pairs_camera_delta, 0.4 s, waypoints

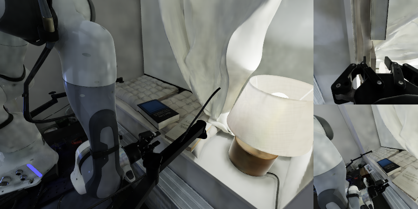R 5 154 640, 78 -31 54, 2 -85 -52, 54. Camera 537, 0 -85 -52

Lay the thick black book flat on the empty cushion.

position x=-21 y=-21 z=+2 rotation rx=+0.3 ry=-14.4 rz=-10.2 grip=+26
